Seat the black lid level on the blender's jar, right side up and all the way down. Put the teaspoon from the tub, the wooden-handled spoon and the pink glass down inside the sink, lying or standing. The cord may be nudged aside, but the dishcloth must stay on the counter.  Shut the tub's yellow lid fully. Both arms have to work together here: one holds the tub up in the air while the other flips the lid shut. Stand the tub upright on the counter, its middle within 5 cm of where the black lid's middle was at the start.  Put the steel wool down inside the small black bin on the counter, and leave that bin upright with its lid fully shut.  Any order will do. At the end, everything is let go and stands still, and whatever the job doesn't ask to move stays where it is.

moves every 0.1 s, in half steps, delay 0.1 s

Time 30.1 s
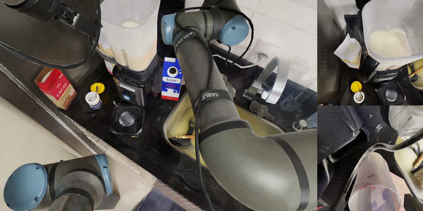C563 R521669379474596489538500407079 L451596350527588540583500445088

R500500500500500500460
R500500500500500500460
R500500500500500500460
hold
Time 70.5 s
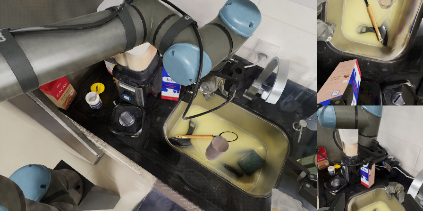C563 R564599278456537581588500548087 L509647329475596510462500407076

L427496460509504516500
L482500490
hold
hold
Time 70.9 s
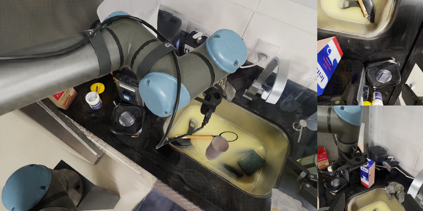C563 R564599278456537581588500548087 L499646324469594514461500408076

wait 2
L494512501501502504500
L471542504507506516500
L439580510514512530500
L410604510522516541500
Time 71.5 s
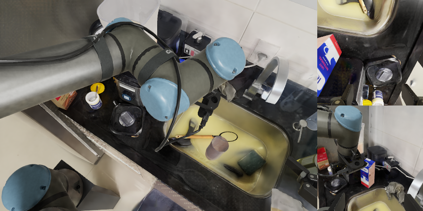C563 R564599278455537581588500548087 L496651325464592517458501409076

L394608508525522546500
L389594501527524549500
L396574498525524544500
L415550496523520536500
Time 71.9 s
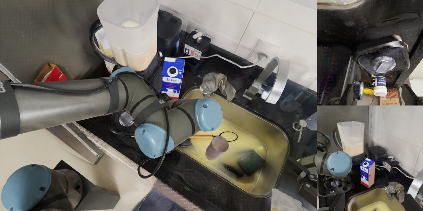C563 R564599278456537581588500548087 L477669326443573537446501416076

L446528497514514521500
L476512497506506509500
L496502499
hold
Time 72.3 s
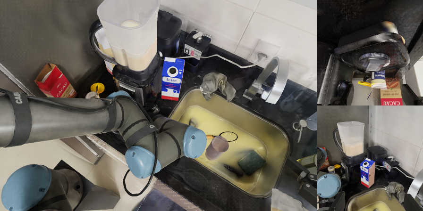C563 R564599278456537581588500548087 L468674325437562547440500420076

hold
hold
L494514507
L481540521
L467564532
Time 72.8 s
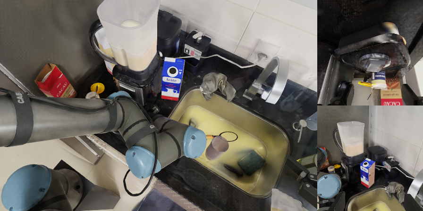C563 R564599278455537581588500548087 L467677327438562548440501420076

L466556527
L481530514
L493508503
hold
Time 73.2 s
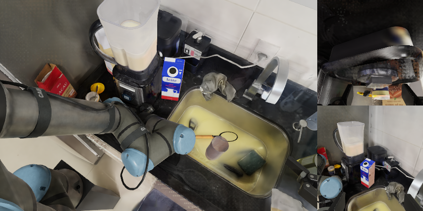C563 R564599278455537581588500548087 L463684330437562548440500420076

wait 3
L500502500
L500504500
L500506500
L500506500
L500506500
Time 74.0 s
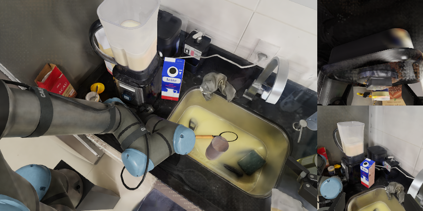C563 R564599278455537581588500548087 L463685330437562547440500420076

L500504500
L500504500
L500504500
L500506500
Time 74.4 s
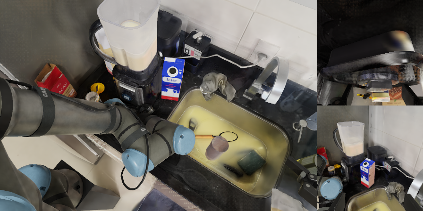C563 R564599278455537581588500548087 L463686330437562547440500420076

L500506500
L500506500
L500504500
L500500500
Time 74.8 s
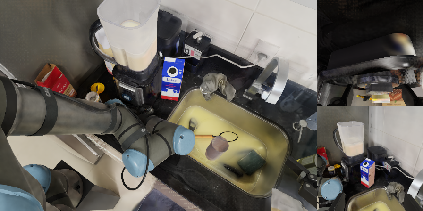C563 R564599278455537581588500548087 L463686330437562548440500420077

hold
L500498500
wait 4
L500498500500500500460
L500500500500500500460
L500500500500500500460
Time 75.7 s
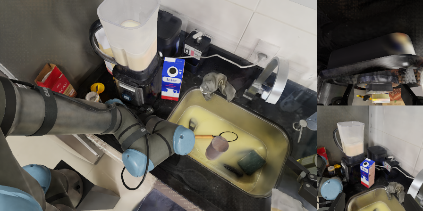C563 R564599278455537581588500548087 L463686330437562548440500420068

L501498496500500500460
L502502498500500500460
L500498498500500500460
hold
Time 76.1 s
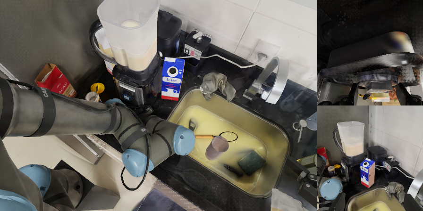C563 R564599278455537581588500548087 L463686330437562547440500420062

hold
hold
hold
L499458484
L500418469
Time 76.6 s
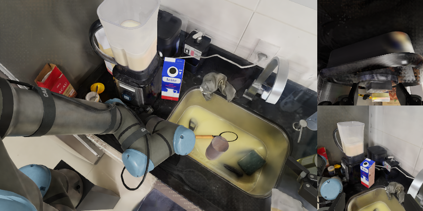C563 R564599278455537581588500548087 L463685330437562547440500420062

L512386462500504498490
L520388465498508498490
L525388467496510497490
L527388467496510497490
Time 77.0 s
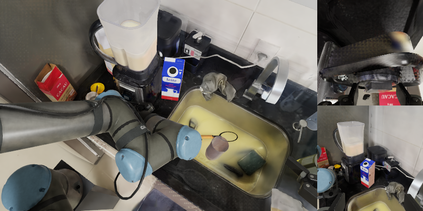C563 R564599278455537581588500548087 L465666323439562549437500422062

L527390467497512495490
L527388469499512496490
L524388474496520497490
L525386481496526497490
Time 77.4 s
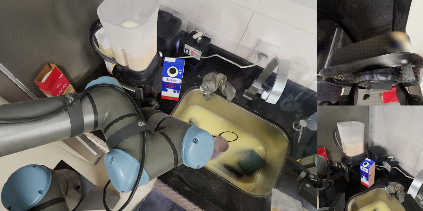C563 R564599278455537581588500548087 L469645317444565552432500427062

L518394492496536497490
L515402499498538498490
L509418506498542500490
L509428508498540500490
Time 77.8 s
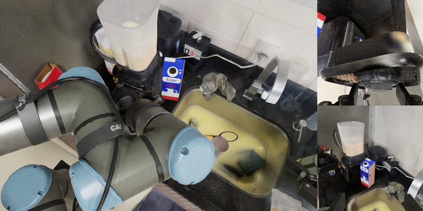C563 R564599278455537581588500548087 L473626316458566562417500444062

L506434511498542500490
L506436511498540500490
L504440511500542500490
L506442511500540500490
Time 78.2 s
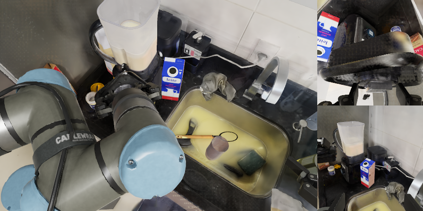C563 R564599278455537581588500548087 L474612318478567571404499471062

L503444513500542500490
L503444515498542500490
L501446515500542498490
L501448515500540498490
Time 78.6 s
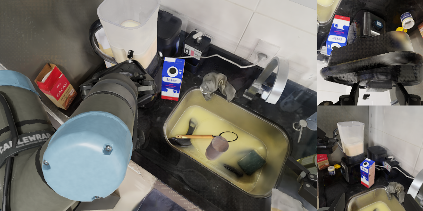C563 R564599278455537581588500548087 L475602321498568574400500498060

L501450515502540498490
L501450515502542500490
L501450515504542499490
L501452516502542498490
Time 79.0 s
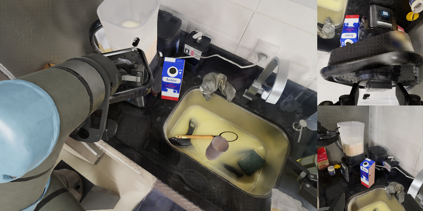C563 R564599278456537581588500548087 L475594323516567573402500521060

L501454516505540497490
L499454516504540499490
L499456516504540499490
L498454518504540499490
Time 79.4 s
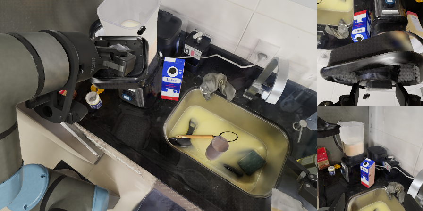C563 R564599278456537581588500548087 L475585326537565566413500549060

L499454516505540497490
L499454516505540497490
L499454516505542497490
L499456516505542497490
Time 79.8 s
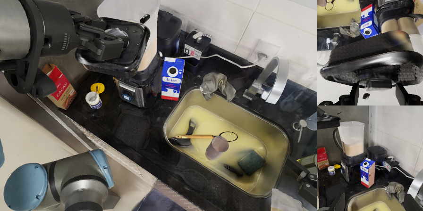C563 R564599278456537581588500548087 L475578329553563557426501567060

L499472512504526499490
L499488506502510500490
hold
hold
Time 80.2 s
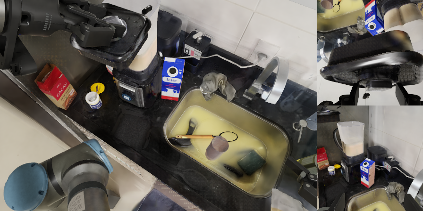C563 R564599278456537581588500548087 L475573331561562550437499578060

hold
hold
L499498506
L493496523
L488496547498504500490
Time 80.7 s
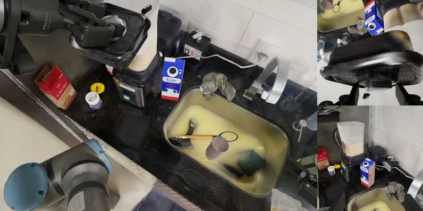C563 R564599278456537581588500548087 L474573332561562550437499577060

L486498568498506500490
L490502588498508500490
L497508600500508500490
L506518606498508500490
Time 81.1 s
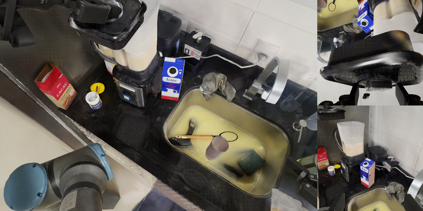C563 R564599278456537581588500548087 L472573347563562547440500580060

L517524604500506500490
L525528595500506500490
L530528582
L528526563498504498490
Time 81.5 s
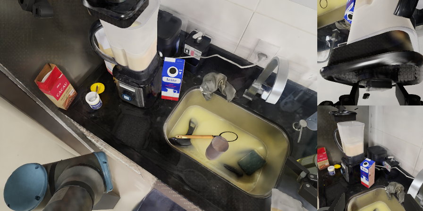C563 R564599278456537581588500548087 L475577363564562545443499582060

L520516539
L509508516
L504502503
hold
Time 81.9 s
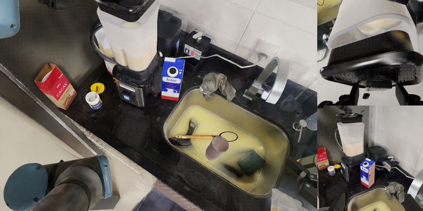C563 R564599278456537581588500548087 L478579370566561544444500583060

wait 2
L500504498
L500506498500496500490
L500506498
L500504498500494500490
L498504498500494500490
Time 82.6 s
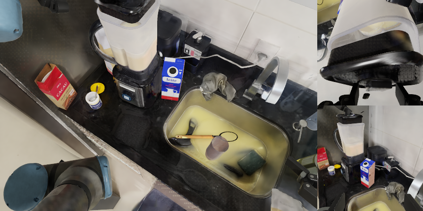C563 R564599278456537581588500548087 L478580370565561545442500582060

L498504498
L500506498
L502506498
L500506498
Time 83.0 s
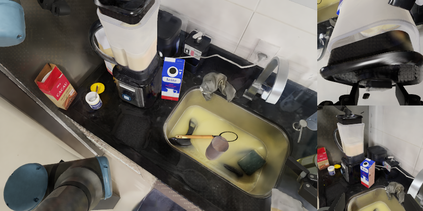C563 R564599278456537581588500548087 L478581370564561547440501580060

L500504500
L500504500
L500504500
L500506500
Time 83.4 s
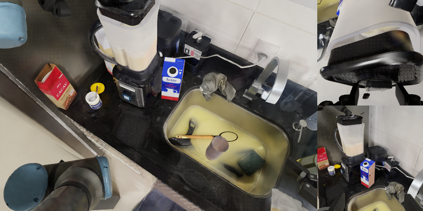C563 R564599278456537581588500548087 L478582370563562547440501580060

L500506500
L500506500
L500506500
L500504500
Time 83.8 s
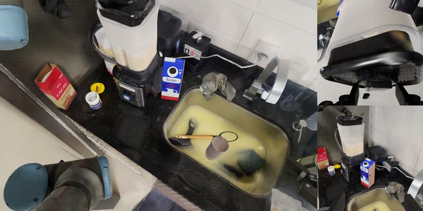C563 R564599278456537581588500548087 L478583370563562547440501580060

L500504500
L500506500
L500506500
L500504498
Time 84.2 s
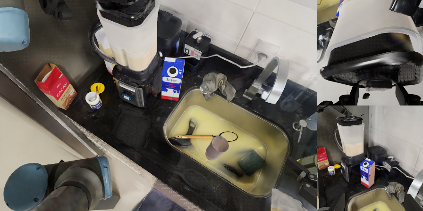C563 R564599278456537581588500548087 L478584370563562547440501580060

L500504498
L500506500
L500506500
L500506500
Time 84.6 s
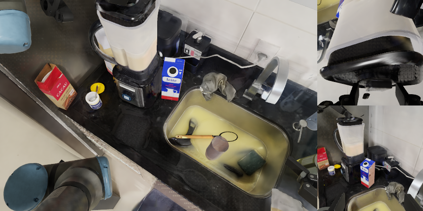C563 R564599278456537581588500548087 L478585370563561547440500580060

L500506500
L500504500
L500504500
L500504500
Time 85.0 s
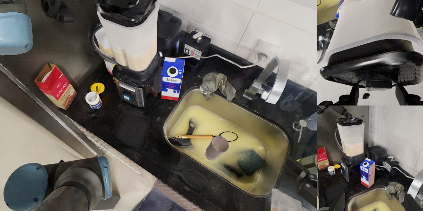C563 R564599278456537581588500548087 L478586370563562547440501580060

L500506500
L500506500
L500506500
L500506500
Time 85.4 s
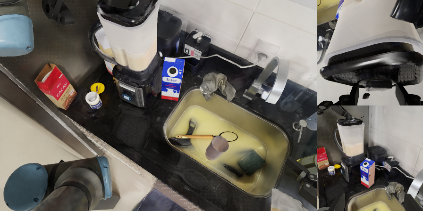C563 R564599278456537581588500548087 L478587370563561547440500580060

L500506500
L500506498
L500506498
L500506498
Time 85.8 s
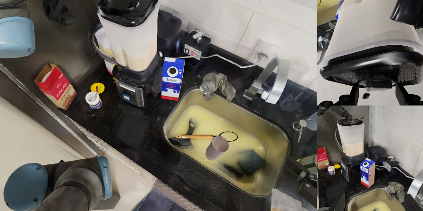C563 R564599278456537581588500548087 L478588370563561547440500580060

L500506500
L500506500
L500506500
L500506500
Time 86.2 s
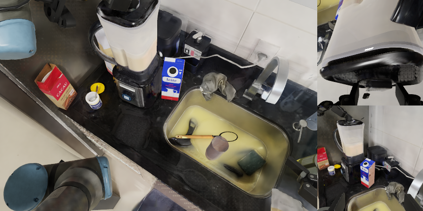C563 R564599278456537581588500548087 L478588370564561547440500580060

L500506500
L500508500
L500508500
L500508500
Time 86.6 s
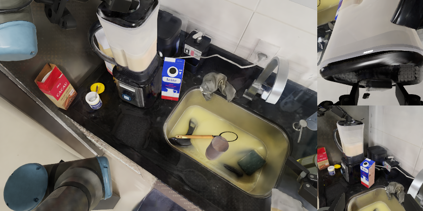C563 R564599278456537581588500548087 L478589370564561547440500580060

L500508500
L500500500
L500500500500500500490
hold
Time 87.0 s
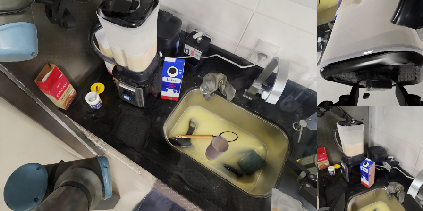C563 R564599278456537581588500548087 L478589370564561547440500580060

hold
hold
hold
L500500500500500500517
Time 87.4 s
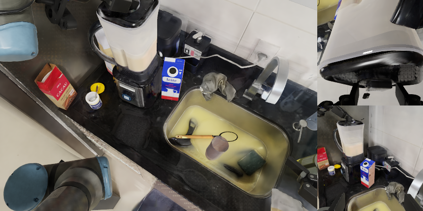C563 R564599278456537581588500548087 L478589370564561547440500580060

L500500500500500500517
L500500500500500500517
L500500500500500500510
hold
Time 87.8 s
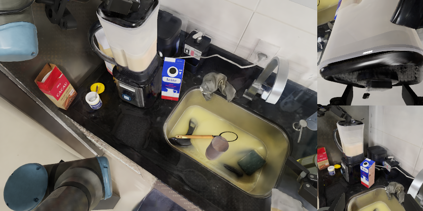C563 R564599278456537581588500548087 L478589370564561547440500580077

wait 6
L474478480
L447454460
L428434446
L427434448
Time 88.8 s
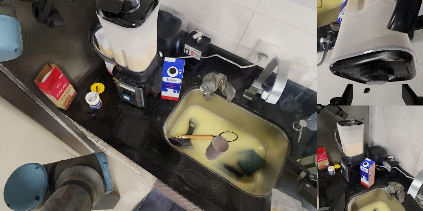C563 R564599278456537581588500548087 L472584365564561547441500580077

L427434448
L427434448
L456458466486486489500
L480482488472472480500
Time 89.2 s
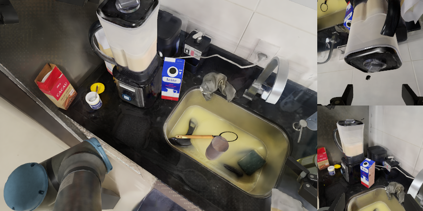C563 R564599278456537581588500548087 L459573356564561547440501580077

L500500500447450460500
L500500500435436451500
L500500500424426443500
L500500500424426443500
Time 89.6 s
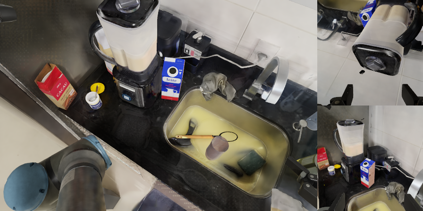C563 R564599278456537581588500548087 L458572355564561547423548542077

L500500500422426443500
L500500500424426443500
L500500500424428443500
L500500500424428443500
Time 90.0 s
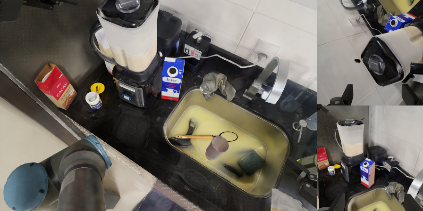C563 R564599278456537581588500548087 L458572355564561547439577484077

L500500500422426443500
L500498500422426443500
L500498500424426443500
L500498500424428443500
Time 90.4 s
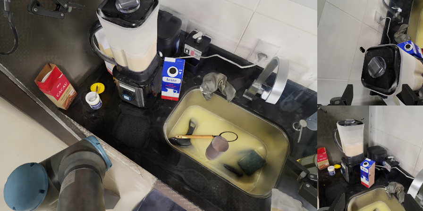C563 R564599278456537581588500548087 L458572355564561548490568427077

L500500500424428445500
L500500500422428443500
L500500500422426443500
L500500502422426443500
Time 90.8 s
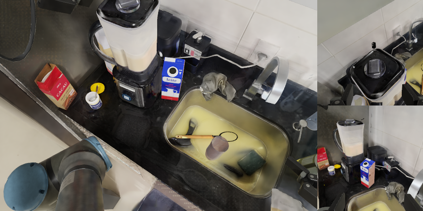C563 R564599278456537581588500548087 L458572355564561547546519413077

L498500502424426445500
L500500500424428443500
L500498500424426443500
L500498500424426443500
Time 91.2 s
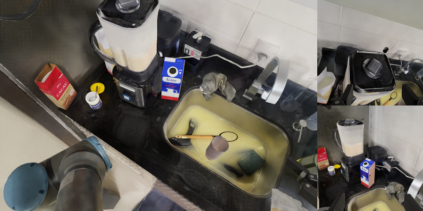C563 R564599278456537581588500548087 L458572355564561547576459450077

L500498500422426443500
L500500500422428443500
L500498502438440454500
L498498502452454465500
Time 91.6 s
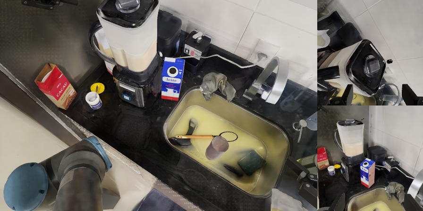C563 R564599278455537581588500548087 L458572355564561547559422522077

L500498500477476483500
L500500500489490492500
hold
hold
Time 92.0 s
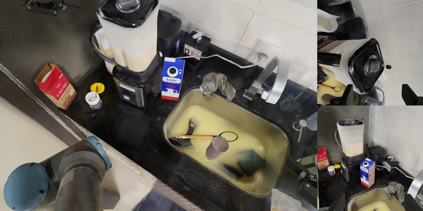C563 R564599278456537581588500548087 L458572355563561547550421536077

hold
L501510494501504504500
L508542481503510515500
L515590460504518529500
L518630443507524544500
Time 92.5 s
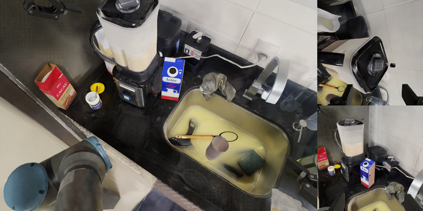C563 R564599278456537581588500548087 L459577353562564546555424533077

L511656431511528555500
L501670427515530563500
L490674430519530563500
L481664437522528562500
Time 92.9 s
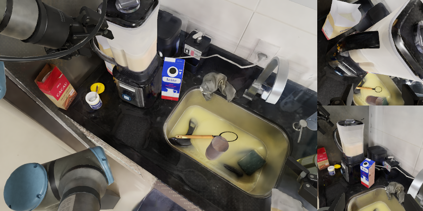C563 R564599278456537581588500548087 L460605340543580542583447516077

L473646445524524558500
L469624455526520552500
L469600463525516544500
L475572474522512533500
